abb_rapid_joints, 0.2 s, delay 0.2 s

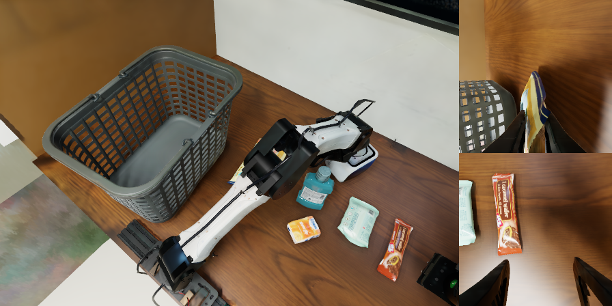R joints 12 78 52 -33 6 13, 329 -195 130, 51 -2 -86, -2 -100 0, 56. L joints -17 147 125 -80 -53 -24, 475 247 79, 11 81 -57, 9 -58 -81, 17. Camera -38 61 727, 46 37 -80, 63 -78 0
T_ROB_R: MoveAbsJ [12.2,78.5,51.7,-33.3,6.5,12.5], vmax, fine, tool0;
T_ROB_R: g_MoveTo 56.0;
T_ROB_L: MoveAbsJ [-17.4,146.8,125.3,-80.4,-53.3,-24.0], vmax, fine, tool0;
T_ROB_L: g_MoveTo 17.1;

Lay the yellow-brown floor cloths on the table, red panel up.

T_ROB_R: g_MoveTo 55.7;
T_ROB_L: MoveAbsJ [-17.5,146.2,124.8,-79.2,-53.7,-24.0], vmax, fine, tool0;
T_ROB_L: g_MoveTo 0.0;
